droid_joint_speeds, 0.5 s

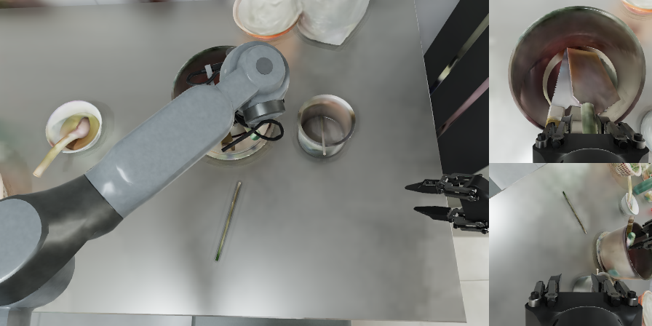R joints 18 7 -59 98 12 35 -50, 474 -257 232, 26 66 -71, 63 44 64, 49. L joints -24 -80 64 -54 -155 25 -79, 663 54 165, 27 16 -95, 33 -94 -7, 38. Camera 320 -7 878, 32 7 -94, 1 -100 -7

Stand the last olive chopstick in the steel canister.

[0.00, 0.00, 0.00, 0.00, 0.00, 0.00, 0.00, 0.45, -0.14, 0.07, -0.08, -0.23, -0.15, -0.07, -0.23, 0.57]
